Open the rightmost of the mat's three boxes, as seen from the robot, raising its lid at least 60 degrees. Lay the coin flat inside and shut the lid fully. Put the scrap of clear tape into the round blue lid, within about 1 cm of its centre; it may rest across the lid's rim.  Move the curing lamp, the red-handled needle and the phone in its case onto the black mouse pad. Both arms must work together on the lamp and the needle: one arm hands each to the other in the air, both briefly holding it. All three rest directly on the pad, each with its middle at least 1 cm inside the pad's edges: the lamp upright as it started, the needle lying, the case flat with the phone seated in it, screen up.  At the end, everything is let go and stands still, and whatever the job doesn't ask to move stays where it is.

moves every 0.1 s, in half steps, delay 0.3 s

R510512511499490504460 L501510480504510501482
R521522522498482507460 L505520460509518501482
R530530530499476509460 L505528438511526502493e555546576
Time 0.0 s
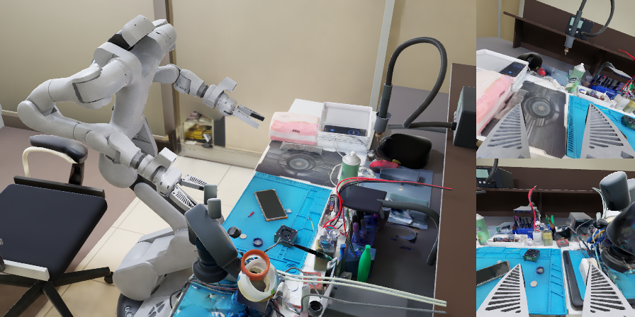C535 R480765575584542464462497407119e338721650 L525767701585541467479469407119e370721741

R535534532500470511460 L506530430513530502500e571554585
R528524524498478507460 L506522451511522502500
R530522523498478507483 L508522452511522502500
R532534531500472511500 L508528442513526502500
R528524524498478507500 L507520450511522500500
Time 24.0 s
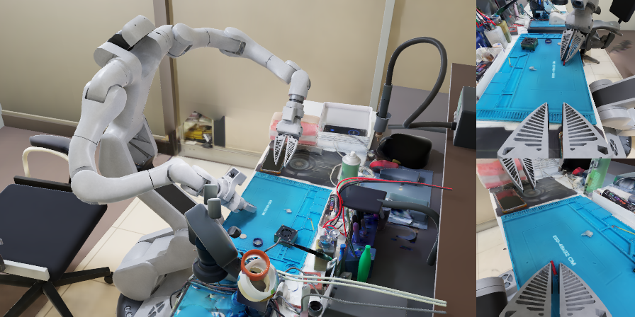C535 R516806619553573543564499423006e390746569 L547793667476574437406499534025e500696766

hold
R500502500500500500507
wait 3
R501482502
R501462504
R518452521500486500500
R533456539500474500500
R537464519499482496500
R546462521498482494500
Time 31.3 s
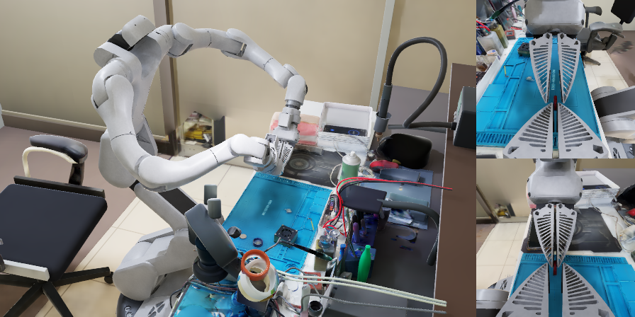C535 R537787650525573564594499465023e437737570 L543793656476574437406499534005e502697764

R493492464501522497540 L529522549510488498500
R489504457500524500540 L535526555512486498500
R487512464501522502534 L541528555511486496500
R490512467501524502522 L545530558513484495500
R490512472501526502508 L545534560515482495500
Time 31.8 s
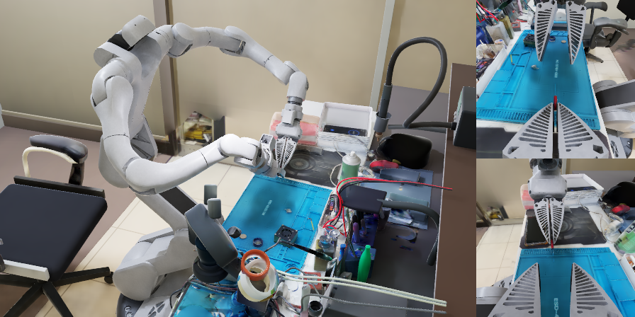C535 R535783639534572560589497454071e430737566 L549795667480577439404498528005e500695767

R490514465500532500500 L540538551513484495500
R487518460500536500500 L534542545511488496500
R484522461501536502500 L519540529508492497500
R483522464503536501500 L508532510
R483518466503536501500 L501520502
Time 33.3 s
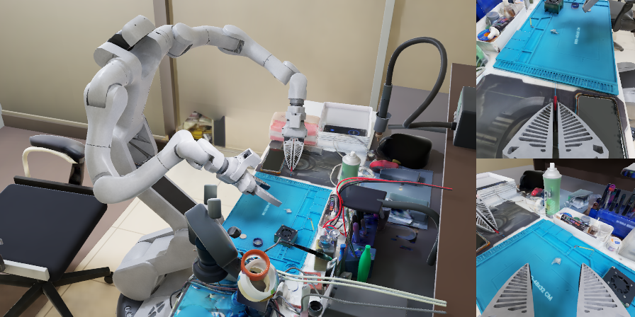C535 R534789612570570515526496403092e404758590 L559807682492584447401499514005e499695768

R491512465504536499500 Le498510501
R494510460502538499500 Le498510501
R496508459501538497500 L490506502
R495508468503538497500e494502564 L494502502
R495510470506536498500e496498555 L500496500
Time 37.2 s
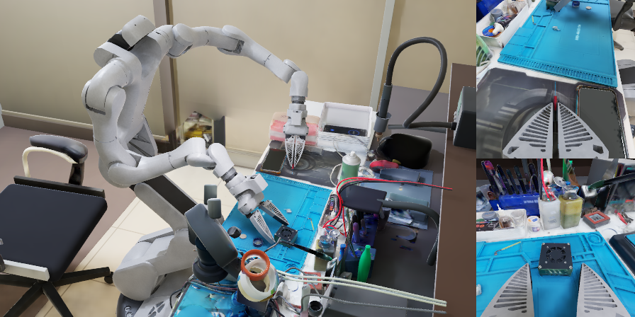C535 R539804583562568461449498414092e407761631 L561807687492584447401499513005e498696769

R507492495
R505492496499500498461
R505494496499500498461
R505494496499500498480
R504494499499502498485
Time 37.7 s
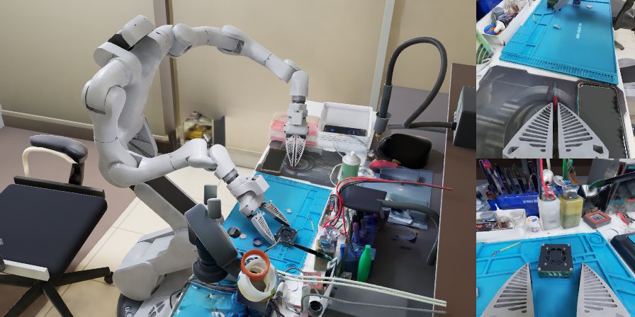C535 R540804582563568461449498414073e407761630 L562807688492584447401499513005e498696769

R502496499499500498485
R503498501500500500485
hold
hold
R499502503
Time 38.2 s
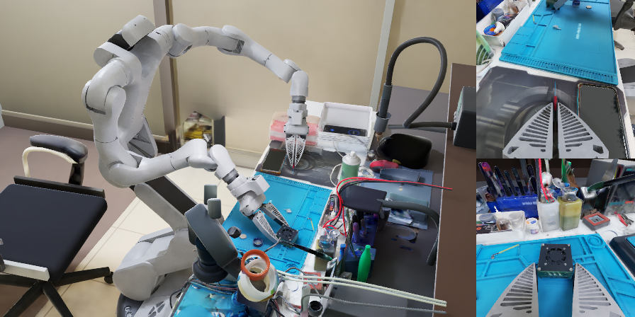C535 R541803582563567460448498415069e408761630 L562807688492584447401500514005e498696769

hold
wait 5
R500478500 L500500500500500500520
R500456500 L500500500500500500520
R502434506501494497490 L500500500500500500512
R500428513501488497490
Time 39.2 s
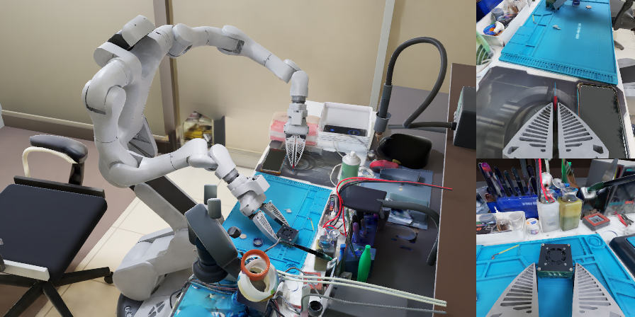C535 R541802582562567461448498414069e409760630 L562807688492584447401499514013e498696769

R499444509499490498490
R499468522500480500490 L497476497
R498480535500468500490 L495454493498502501500
R496482529497466499490 L489440476496506501540
R495484521496470499490 L481442460494508500540
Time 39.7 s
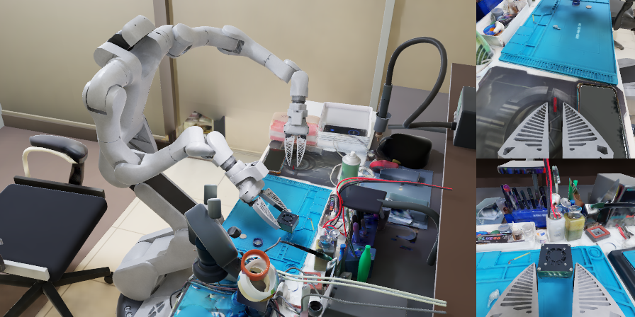C535 R541789587567567469458499409069e411760627 L561806688492584447401499514024e498695769

R495488510496478499490 L481452460494508500540
R496488506496478499490 L479456461494508500534
R497486522500474500490e490492414 L476450451492510501522
R497486516498478501490 L477456455492510503508
R501484508495478498490 L477456455492510503500
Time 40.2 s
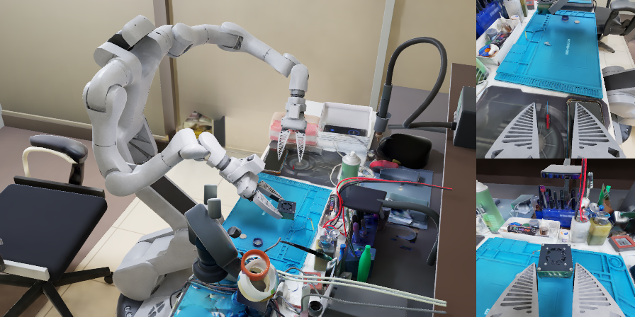C535 R539786597573567488484500401069e408762608 L556795680487582444402499521085e497692770

R502484523499474498490e487476405 L473450448492510501500
R501484519499478498490e489472410 L477456453494510500500
R502486516497474499490 L479460459494510500500
R500488536499466498490 L479458459494508500500
R500486536497464499490 L486472473496504499500
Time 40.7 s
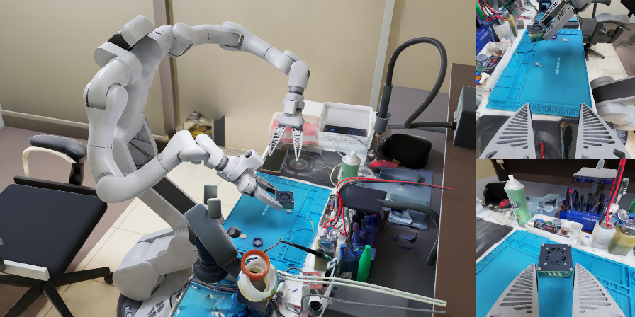C535 R538784604574567505507499400069e406757588 L548785669480579442405498531092e498691769

R499488532497464497490e498432401 L498486488
R503488531497464497490e501430408 L502492495
R503488525497464497490 L505492496
R508486527499464496490 L504492494
R505488532499464496490 L505492496
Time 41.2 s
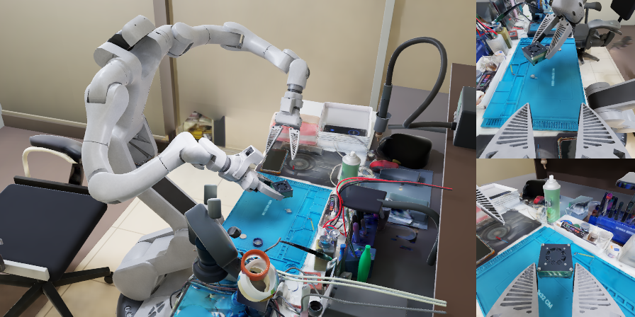C535 R536783617567568530540500408069e406746568 L545781664477577441406499535092e499691769

R506488534499464496490 L503496497
R507490538499464496490 L501498497
R509488537499464496490
R508488540501462496490
R509486542501462496490
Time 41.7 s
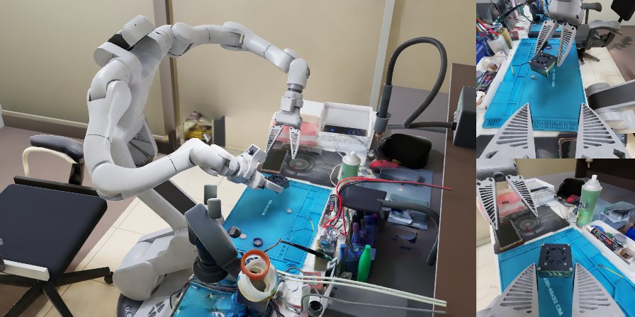C535 R534784627553568550568500427069e412736559 L545781664477577440406499534092e499690768

R509488543501462496490 Le505490496
R511490549502464495490 Le505488496
R511492547502468495490 L508492499
R509492537501476496490
R512496528501488497490 L498504501
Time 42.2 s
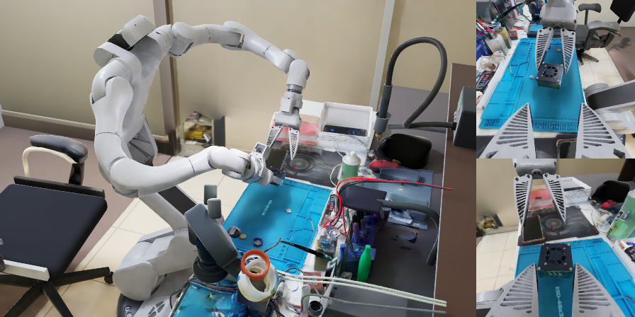C535 R533785637534568565589500454069e424733559 L546780663478577440406499534092e499690768

R511502526
R506508523
R507506519
R505506513
R504504511499498498490
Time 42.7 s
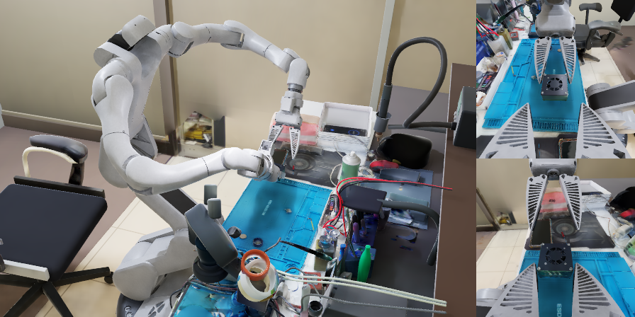C535 R535786644527567569593500463069e432734563 L546780663478577440406499534092e499689768

R503506509
R504504511
R506504511
R505502509 Le505490496
R502500506 Le505490496
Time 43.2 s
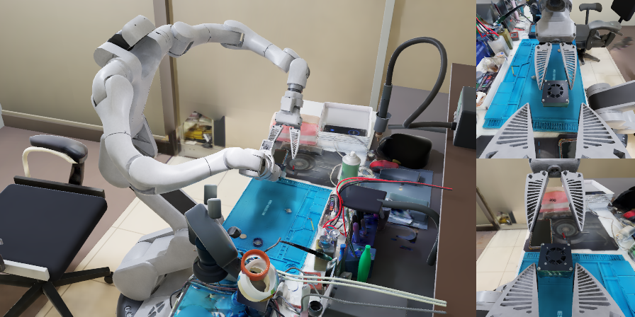C535 R536788647527567569593499464069e433735565 L546780663478577440406499534092e499689768

R501498502 L510490498
hold
L494506502
L494506502
hold
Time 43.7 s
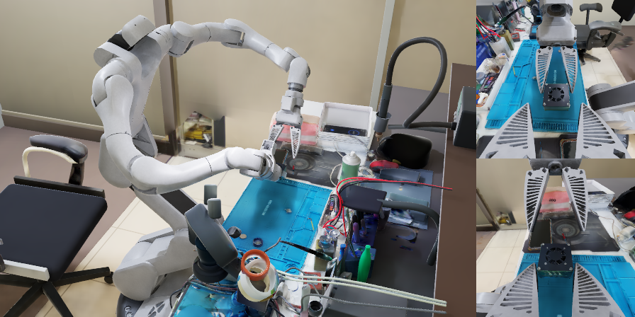C535 R536788648527567569593499464069e434735566 L546779663478577440406500534092e500688768

hold
hold
hold
hold
L495512487
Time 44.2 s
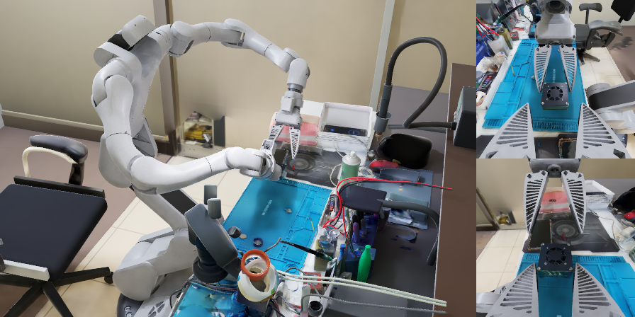C535 R536788648528567569593499464069e434735566 L546780663478577440406499534092e500688768

L492524477
L491522482
L491524486
L493524488
L491524488
L494520489
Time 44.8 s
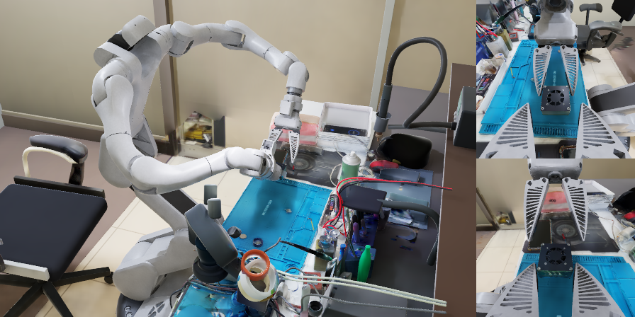C535 R536788648528567569593499464069e434735566 L545783659478576439406500534092e501689767

L495518493
L497514497
L497514497
L497516497
L496518495
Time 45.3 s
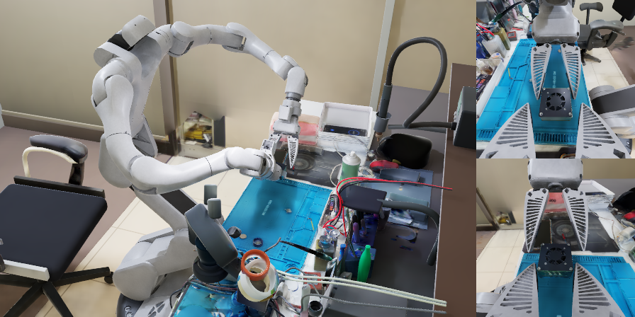C535 R536788648528567569593499464069e434735566 L543786656478576439406500534092e502691765

L497516497
L498512501
L499508504
L499508504503500501461
L499508504503500501461
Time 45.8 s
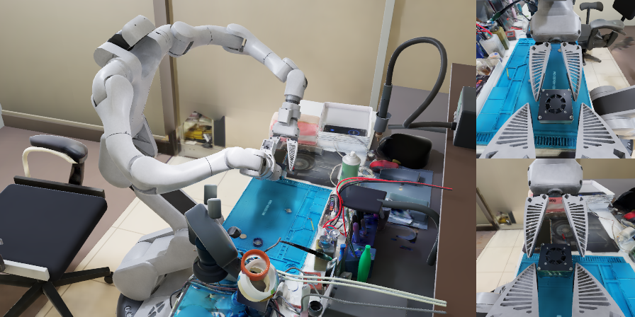C535 R536788648528567569593499464069e434735566 L543788655478576439406500534092e503692764

L499504503501500502480
L499504503501500502485
L499502503500500500485
L499502504500500500485
L499502504
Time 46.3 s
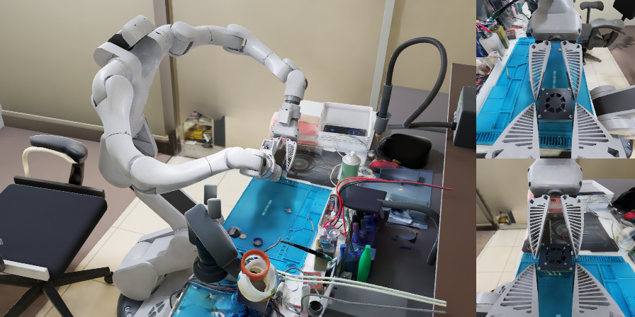C535 R537788648528567569593498464069e434735566 L543788655478577440406500534069e503692764

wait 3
R501498502500498500523
R501498502500498500523
R501498502500500500518
R501502497
hold
hold
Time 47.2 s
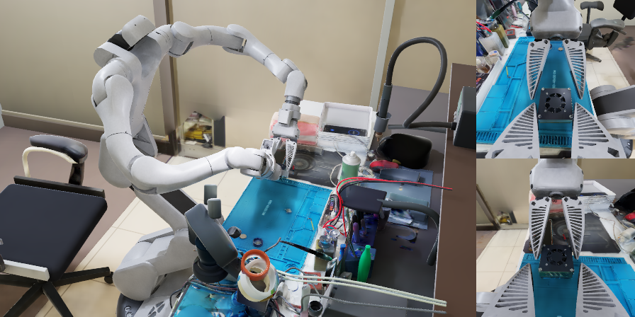C535 R536788648527567569594498465090e433735565 L543789655478577440406499534069e502692764

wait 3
R492482477 L506500517
R484462457 L512500534
R491466465 L510502528
R497482469500510500460 L529506526503488501490
R499482468500520500460 L550512531501480502490
R493492470499520503464 L553512528500478500490
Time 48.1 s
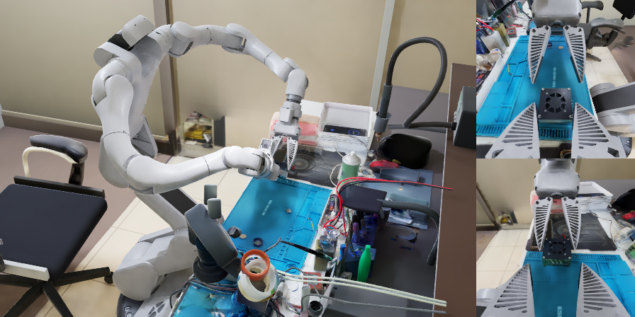C535 R534784643527567569593499465090e431733562 L545789660478577440406500534069e502692765

R495506481499522503488 L558512524499476498490
R503512486501528502495 L565514525499474498490
R497516492501524502500 L560514525500476500490
R495518493499522504500 L559514523500474500490
R501514491499526504500 L566516525500472500490
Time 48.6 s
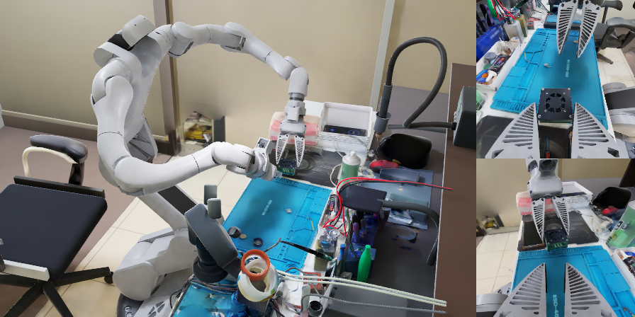C535 R536782637541567562584499446034e424734560 L557792667489577437401499517069e500692767

R502512493501524502500e476530522 L558516524500476500490
R499516496501524502500e476536528 L559514521500474500490
R497518497501528504500 L564514524498472501490
R496514501501522504500 L555514523500476500490e496518499
R497516499501524502500 L544520516500482500490e497524497
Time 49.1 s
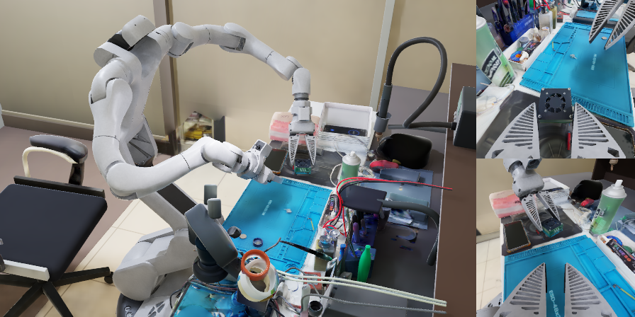C535 R538785633553568550570499428034e418740564 L571796674502577436400499495069e500693767

R505514492501534502500 L531542516501484502490
R501520496503536503500 L521540511501488502490
R498520501503536503500 L509526501
R500520500503536503500 L502512495
R501518504503536503500e496536582 L502504495
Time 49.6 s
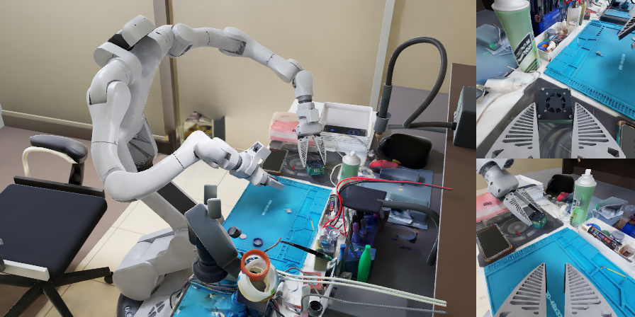C535 R540788629564569533547499412034e415750576 L581802680512577438402499480069e500697767

R504516499503538503500e497528580 L505500496
R509516490501538502500 L505500496
R506518498503536503500 L503498497
R505518496503536503500 L503498497
R504518494503538503500e497506591
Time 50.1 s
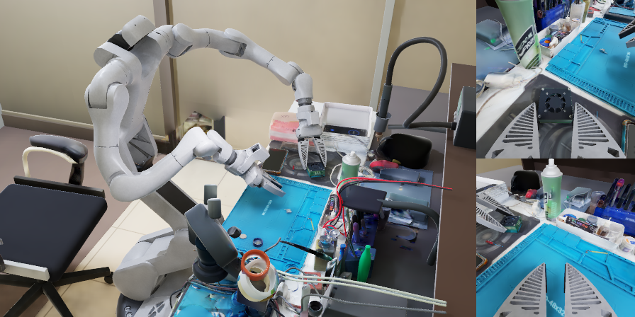C535 R542792626570571509514499401034e413759598 L581804679512577437402498479069e500698766

R506518498503538501500e497500591
R509514497504538501500
R508514497504536501500
R505508502504522501500
R505508502503518501500e502484570
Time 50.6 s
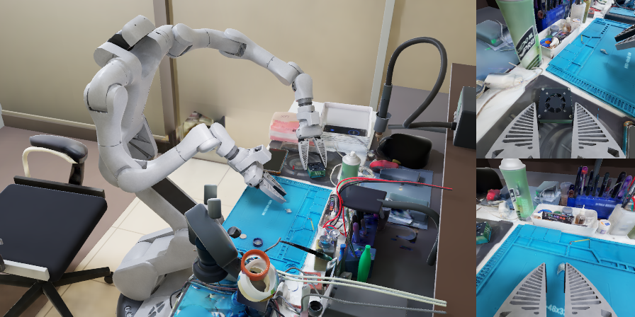C535 R544797622568572484480498402034e413761621 L581804679512577437402499479069e500698766

R505508492500522500500e504480575
R501512504504520501500
R503508501504518501500
R504508499503518501500e508478550
R506508498502518499500e508474557
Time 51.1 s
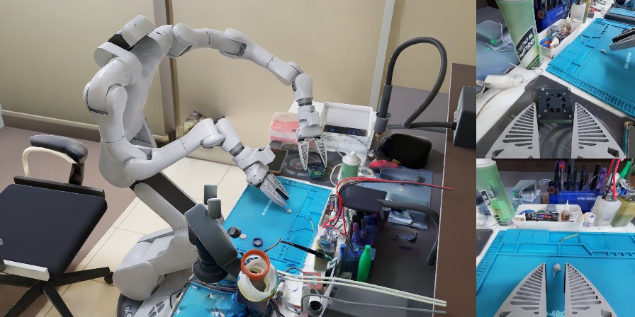C535 R546799620563572472461498408034e414757637 L581804679512577437402498479069e500698766

R503508503504516501500
R501506502504508501500
hold
R500500494
R500500494
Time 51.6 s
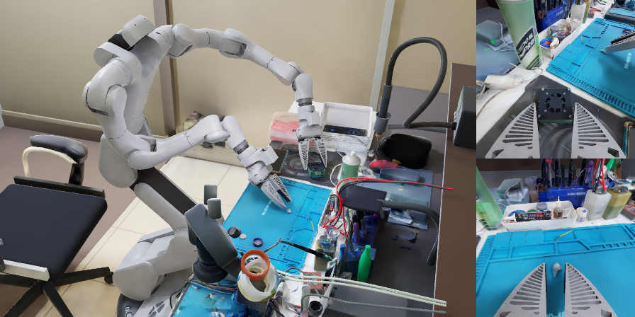C535 R547801620558573465450498413034e416753646 L581804679512577437402499479069e500698766

R500500494
hold
hold
hold
hold
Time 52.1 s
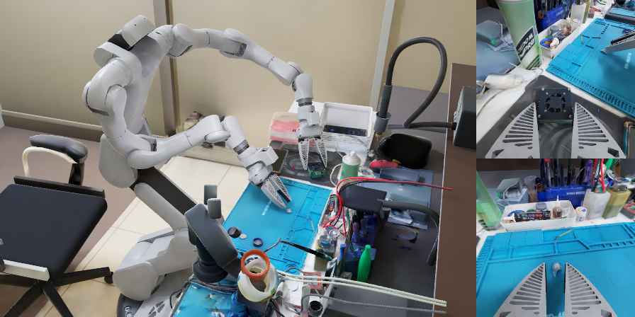C535 R547801620558573465450499414034e416753647 L581804679512577437402499479069e500698766

R506504494 L500500500500500500524
R514510486 L500500500500500500524
R515514488 L500500500500500500518
R514514491e506492511
R509514495e502492516 L495480517
R501518508 L491460535
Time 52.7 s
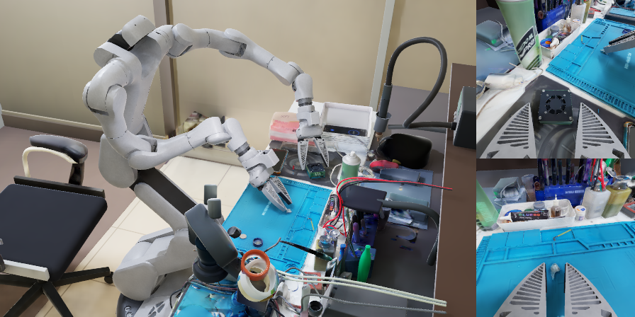C535 R548803618558573465449499414034e417753646 L581803679512577437402499479090e499697767

R498514505 L480446527499492498500
R498508501 L462440506500486500500
R500504500 L465468504502488499500
L473484495502488499500
L473488478500486500500
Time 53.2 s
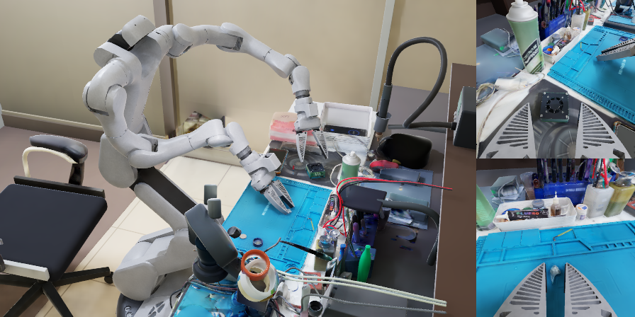C535 R550805617559573465449499414034e417753647 L578793681517576437404499474090e495692772

R500500500500500500475e500494511 L467486467500486500500e478496515
R500500500500500500475e500494513 L467486467500484500500e480500514
R498504507500500500491 L452508473499484504500
R498504501498500501495 L456502472501484504500
R498502501498500501495 L466490472500486500500
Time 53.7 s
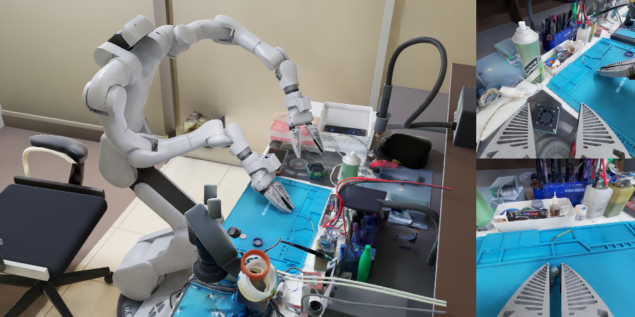C535 R550805617559573465449499414015e417752648 L573786674527574438408500461090e489687777

R498502501500500500495 L471488472500488500500
R498502501500500500504 L479492482500492500500
L484492485500494500500
L486494486500494500500
L486496486500494500500e494518502
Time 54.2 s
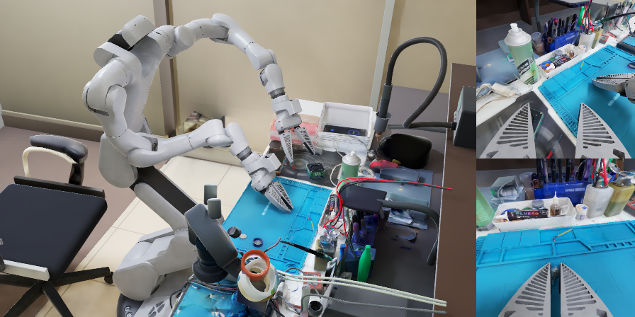C535 R550806617559573465449499414015e417752648 L565784667533574441414499449090e487687778

L487496488e494520502
L470522494501498504500
L480510492501496502500
L488496490
L491494488500496500500
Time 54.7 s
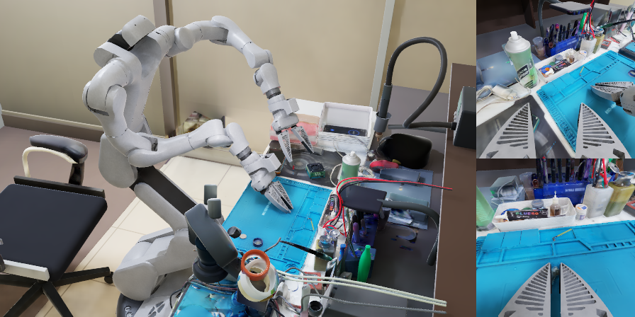C535 R550806617559573464449499414015e417752648 L562782664537574443416499445090e487688778

L494498494
L494498496e496516501
Le494514502
L488518502
L497510503
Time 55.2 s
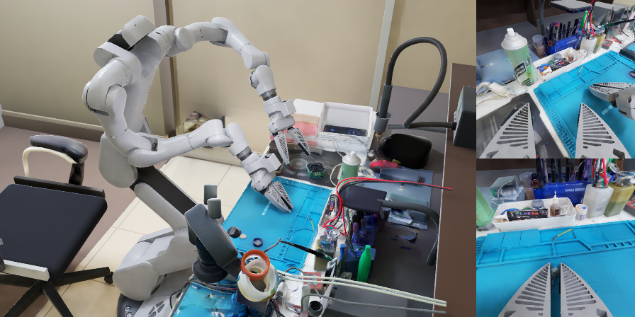C535 R550806617559573464449499414015e417752648 L562779662539572443418500443090e487690778

L501504504
hold
hold
hold
hold
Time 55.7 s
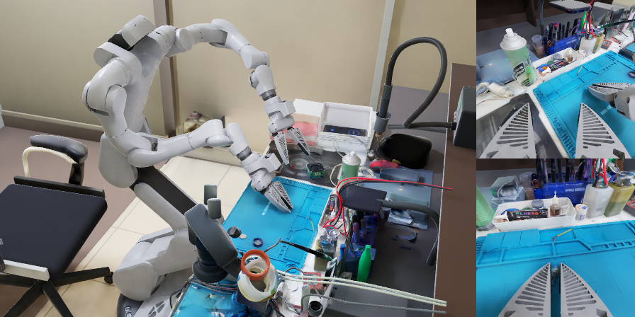C535 R550806617559573464449499414015e417752648 L560781662538573444418499443090e486691778

hold
hold
R497482499 L500506489506508498460
R495462498 L503510478511514496460
R482464473500498500500 L502508463514518497468
R467478450 L504506458514518497492
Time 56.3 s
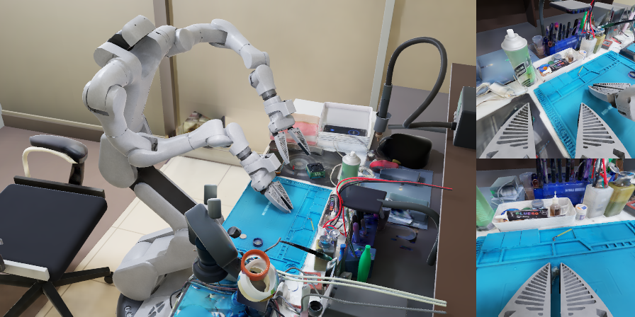C535 R549805617559573464449499414015e416752648 L561782663539574445417502444072e488693777

R461490446501496502500 L506502459512518498500e540536458
R462494448 L505500460511518496500e540526458
R460496442500496500500 L501506461514518497500
R457498439 L503504461514518497500
R472500463 L504494471508512497500
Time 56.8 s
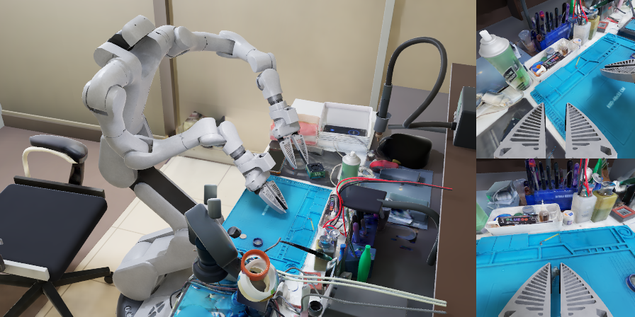C535 R542799606559573466451499413015e414754645 L564786657534580451410511457038e496700769

R472500465498496501500 L504496471508512497500
R463500452 L504506471512516498500
R455498435498496501500 L505502462513518495500e542470451
R473500467 L505492473507510495500e528470471
R472500465 L515482471507510495500
